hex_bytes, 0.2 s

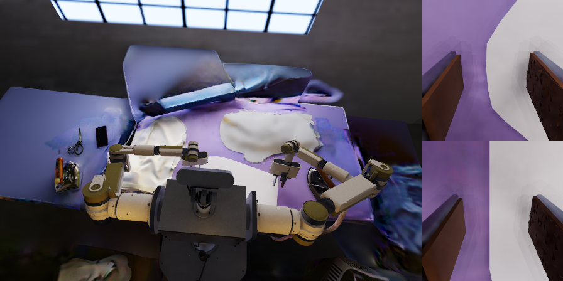R 428 1294 437, -9 91 -42, -98 0 20, 41. L -70 1299 541, 0 100 0, 99 0 10, 42. Camera 1323, 2 87 49, 100 -2 0

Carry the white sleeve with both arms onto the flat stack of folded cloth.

7FA7FE81C80080080086A8007FF815800800800841
